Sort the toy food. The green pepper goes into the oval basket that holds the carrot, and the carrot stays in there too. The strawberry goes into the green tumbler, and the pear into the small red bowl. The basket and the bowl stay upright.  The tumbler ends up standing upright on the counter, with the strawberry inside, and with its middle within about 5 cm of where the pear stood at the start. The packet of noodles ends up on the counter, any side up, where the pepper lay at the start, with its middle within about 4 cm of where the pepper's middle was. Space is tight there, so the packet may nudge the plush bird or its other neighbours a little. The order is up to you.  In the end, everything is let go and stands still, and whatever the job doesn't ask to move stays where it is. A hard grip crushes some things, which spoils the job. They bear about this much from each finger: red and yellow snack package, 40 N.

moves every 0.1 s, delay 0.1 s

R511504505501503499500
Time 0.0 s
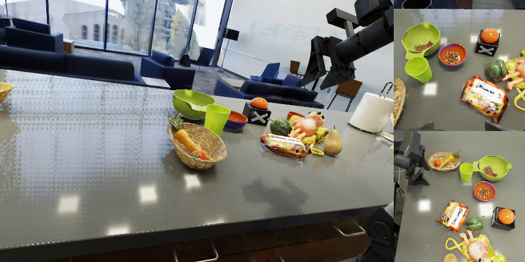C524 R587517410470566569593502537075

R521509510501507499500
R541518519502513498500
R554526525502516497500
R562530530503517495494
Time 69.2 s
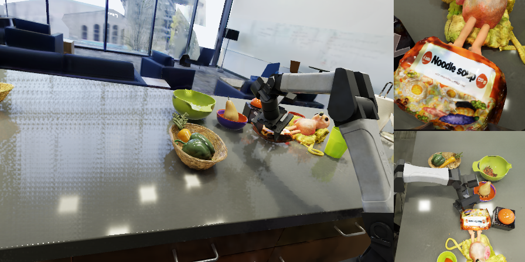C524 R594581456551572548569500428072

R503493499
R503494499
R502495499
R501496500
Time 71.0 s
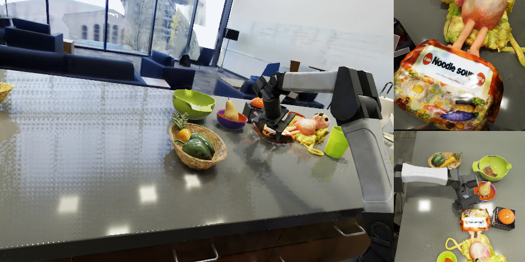C524 R595579455550573548570499429072

R484490487
R478483480501499500500
R471465475501493500500
R468449474501488500500
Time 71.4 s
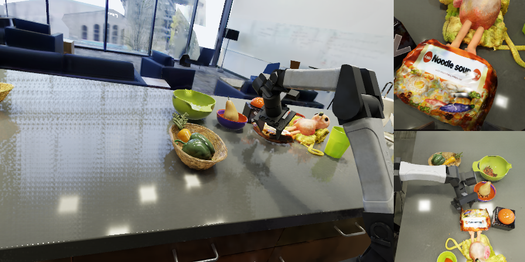C524 R592576452549573548570500429072

R474446477500486499500
R479450481500486499500
R485466485498488498500
R488481486496490498500
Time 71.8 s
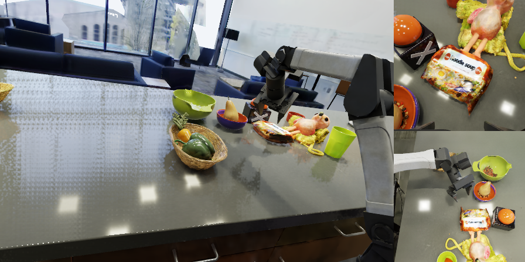C524 R584557446542570557578504437072

R490496490495492498500
R491504493495494498500
R492506495496496499500
R492505497497497500500
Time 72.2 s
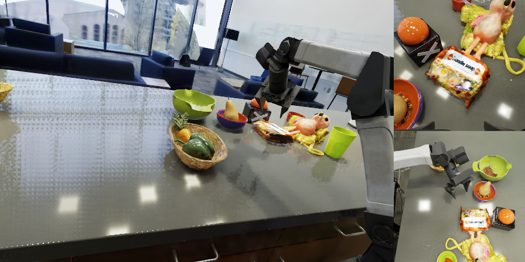C524 R583553444541571558581501441072

R491505498498497500500
R491505499498497501500
R492506500498497500500
R495506500
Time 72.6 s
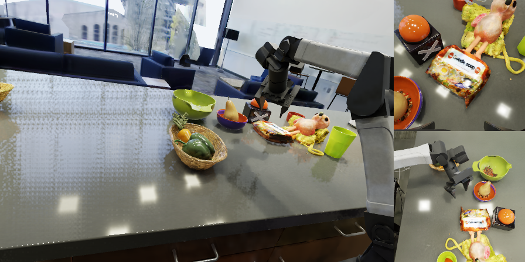C524 R582552443540571558582501443072

R498506501
R499506501
R499506502
R500506502
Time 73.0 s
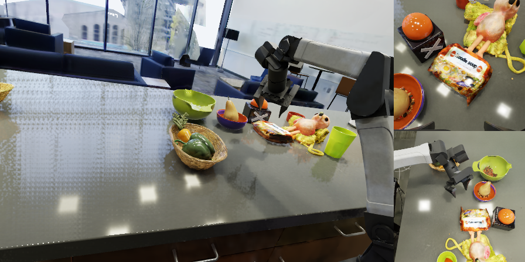C524 R581552443539572558583501444072

R500505502
R500503501
hold
hold
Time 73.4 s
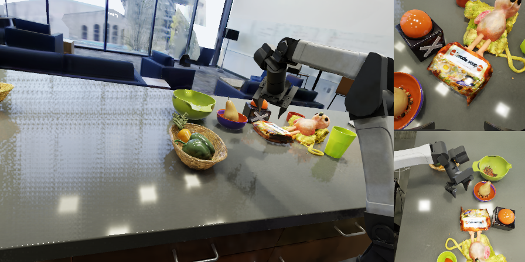C524 R581554443539572557583499444072

hold
R499509511499492501492
R498517521497483502492
R497528532497474502483
R499532540497468502483
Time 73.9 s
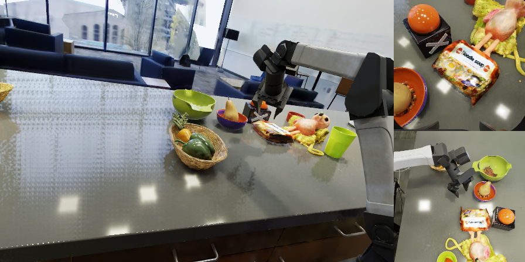C524 R580557446533574558588499452059

R498532543501467502483
R494530543503466502483
R493531536504471501483
R494531530504475501483
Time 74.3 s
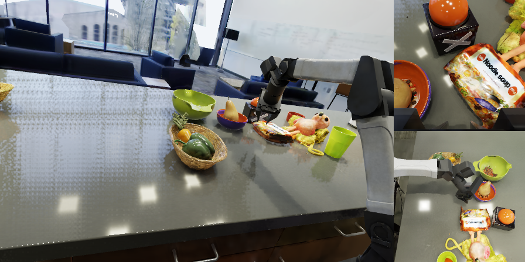C524 R581568457515576563598499478022

R496527522504482501491
R499524517503486501485
R502518514503491501496
R503516511503493500500
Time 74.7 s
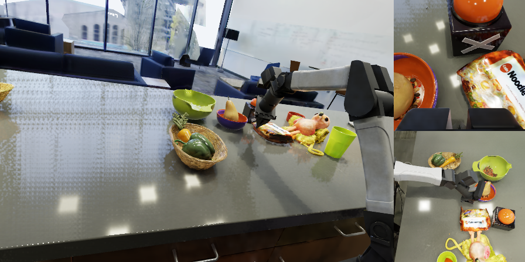C524 R579576463502575566600501496000

R504514508502495500500
R504514505501497500500
R507512504
R511510503
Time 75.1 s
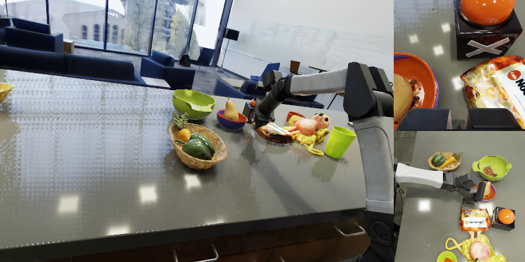C524 R579578465498573568600501502000

R514509502
R515508501
R515508500
R514507499
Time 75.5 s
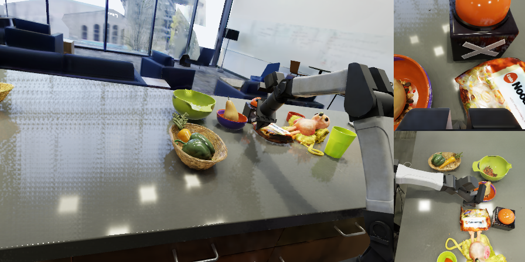C524 R582579466498573568600501502000

R513505500
R512504500
R509503499
R508503499
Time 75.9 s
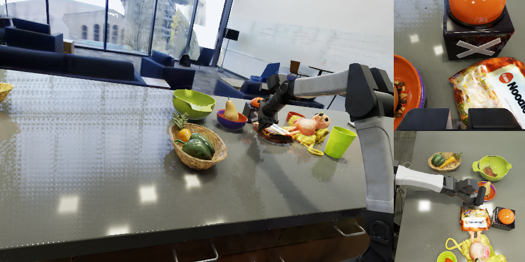C524 R584580467497574568600502502000

R508503499
R508503499
R508503499
R507502498
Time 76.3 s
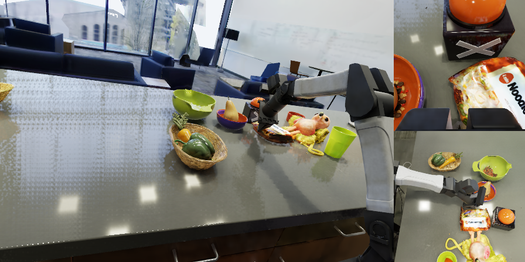C524 R584580467497573568600502503000

R506501498
R505500497
R503500496
R502500496
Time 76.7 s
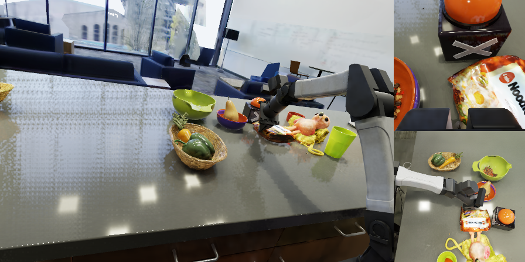C524 R585581467497573568600502502000

R501499496
R501497498
R501497498
R501497498
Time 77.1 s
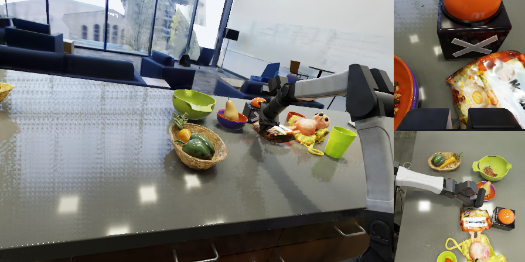C524 R586581467497574568600502502000

R501498499
hold
hold
hold
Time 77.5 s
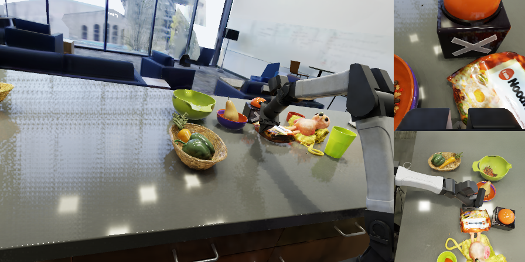C524 R586581466498574567600501502000

R500498501
R500498501
R500498501
R499498501
R500498501
R499498501
R494495498
R488492496
R487476489500500500514
R487460484501500501505
R490442475502503502525
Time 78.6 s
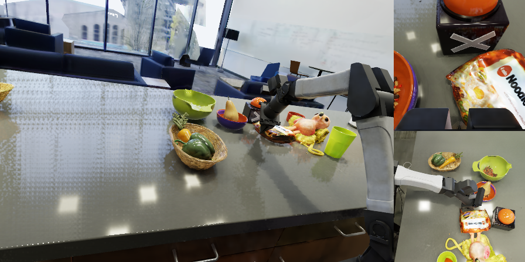C524 R586580463500576565600499501006

R494427470504506503515
R498430468504509503540
R501442467503511503533
R501464472501510502539
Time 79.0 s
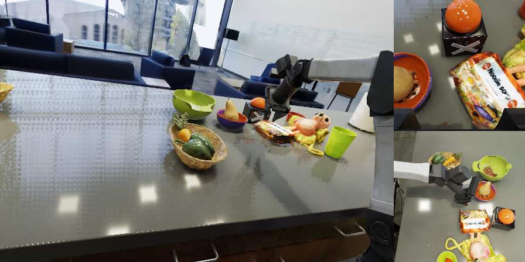C524 R586560454503574567600499496046

R501482477499509502518
R498495487498506501506
R496501494498503502500
R494501498
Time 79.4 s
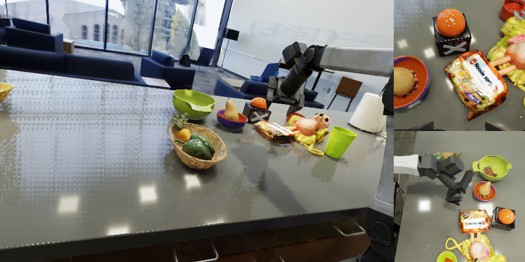C524 R588552447509574567599499488075

R492500501
R492499503502500503500
R491498503502500503500
R492498503502500503500
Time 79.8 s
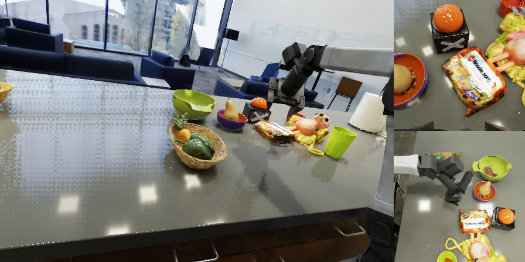C524 R588553446510575566599498487074

R493498503
R495498504
R496498504
R497499504
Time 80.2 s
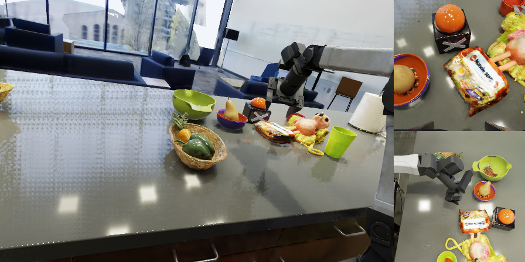C524 R587553446509575566599500487074

R498499503
R498500502
hold
hold
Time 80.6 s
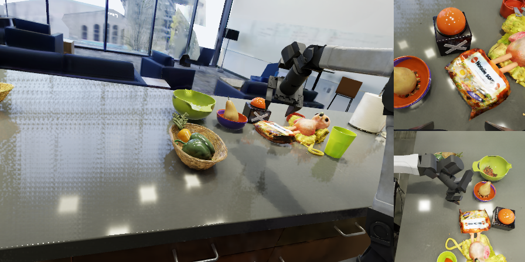C524 R587552447508574567599501487074

hold
hold
hold
hold
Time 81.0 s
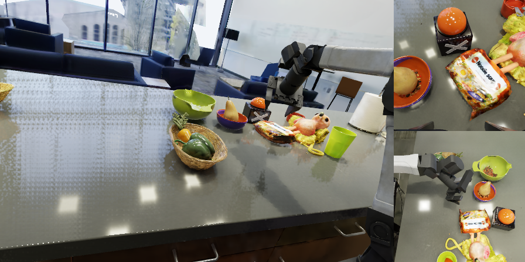C524 R586552447508574567599501487074

hold
hold
hold
hold
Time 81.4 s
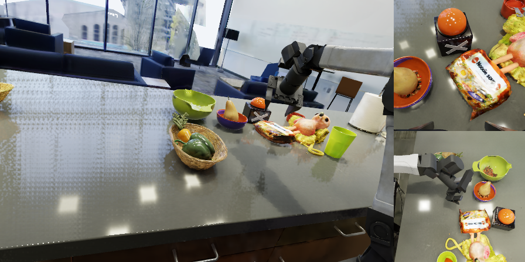C524 R586552447508574567599501487074

hold
hold
hold
hold
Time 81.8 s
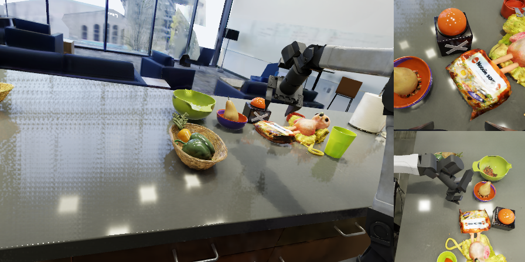C524 R586552447508574567599501487074

done
